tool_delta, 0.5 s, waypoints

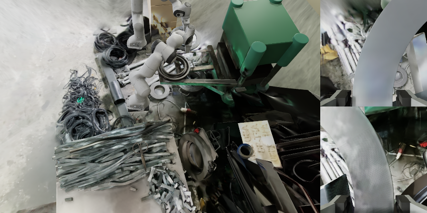R 266 1605 1485, -5 100 3, 0 3 -100, 54. L 255 1591 1769, -5 100 4, 10 5 -99, 53. Camera 1781, 0 89 45, 100 0 0

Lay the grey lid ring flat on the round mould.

R498502502501501500494 L497498503500500500498
